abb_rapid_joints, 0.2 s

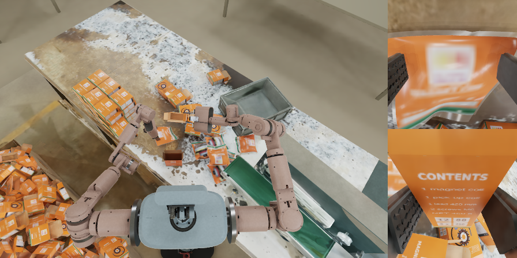R joints 11 96 -56 -57 67 -21 20, 615 -5 212, 41 79 -46, 82 -9 56, 46. L joints -142 -103 120 -52 -23 96 -140, 588 186 56, 5 -17 -99, 96 27 0, 82. Camera -104 -18 1376, 48 -3 -88, -3 -100 2
T_ROB_R: MoveAbsJ [11.2,95.6,-56.1,-57.5,66.9,-21.0,20.2], vmax, fine, tool0;
T_ROB_R: g_MoveTo 46.4;
T_ROB_L: MoveAbsJ [-142.3,-103.3,119.6,-52.1,-22.7,96.1,-139.5], vmax, fine, tool0;
T_ROB_L: g_MoveTo 81.7;

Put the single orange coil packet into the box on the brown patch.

T_ROB_R: MoveAbsJ [11.2,95.6,-56.2,-57.7,66.8,-21.1,20.1], vmax, fine, tool0;
T_ROB_R: g_MoveTo 45.1;
T_ROB_L: g_MoveTo 82.0;
